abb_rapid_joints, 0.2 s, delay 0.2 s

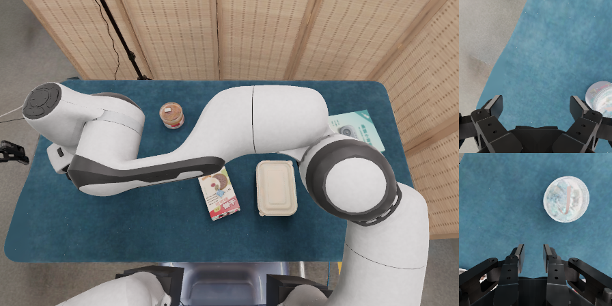R joints 2 60 79 -95 -61 102 -82, 347 314 197, 0 1 -100, 79 61 0, 26. L joints 29 -3 21 -137 1 134 -28, 318 623 200, 0 0 -100, 53 -85 0, 85. Camera 146 3 855, 37 2 -93, 7 -100 1
T_ROB_R: MoveAbsJ [1.9,60.1,79.3,-94.6,-60.6,101.9,-82.4], vmax, fine, tool0;
T_ROB_R: g_MoveTo 25.9;
T_ROB_L: MoveAbsJ [29.0,-2.7,20.6,-136.6,1.4,133.9,-28.5], vmax, fine, tool0;
T_ROB_L: g_MoveTo 85.0;

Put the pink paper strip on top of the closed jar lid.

T_ROB_R: MoveAbsJ [0.7,59.2,80.1,-96.1,-59.8,101.6,-80.7], vmax, fine, tool0;
T_ROB_R: g_MoveTo 26.3;
